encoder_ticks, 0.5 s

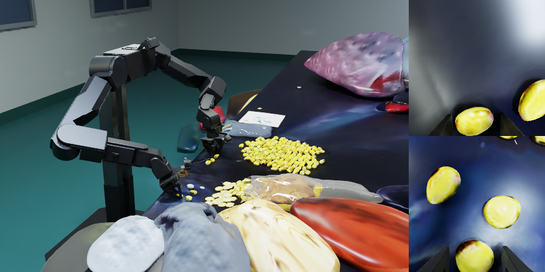R joints -4 58 35 -105 -52 -7 44, 351 -315 16, 45 21 -87, 43 -90 1, 39. L joints 52 -31 -94 107 67 56 -64, 352 103 13, 12 -5 -99, -41 -91 -1, 36. Camera 951 -1663 790, -32 88 -34, 94 35 0
2001,2713,2443,851,1459,1972,2553,39,2639,1698,984,3271,2811,2681,1324,36

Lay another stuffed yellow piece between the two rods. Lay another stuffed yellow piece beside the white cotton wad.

1951,2709,2433,779,1444,1928,2650,40,2666,1685,995,3287,2822,2677,1298,37
